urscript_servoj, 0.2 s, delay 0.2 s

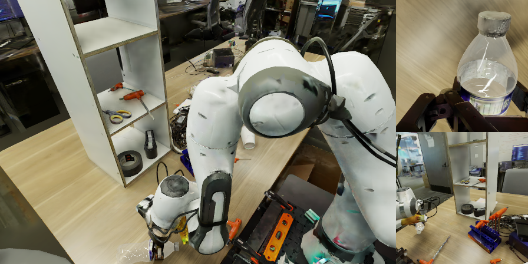R joints 28 38 2 -137 -23 190 3, 421 312 66, 17 20 -97, -75 66 0, 56. Camera 99 461 855, 50 -58 -65, -75 -66 0
servoj([0.4877, 0.6588, 0.0390, -2.3866, -0.3940, 3.3213, 0.0556])
rq_move(81)

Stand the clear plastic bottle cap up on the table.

servoj([0.4858, 0.6499, 0.0394, -2.3931, -0.4020, 3.3194, 0.0571])
rq_move(207)
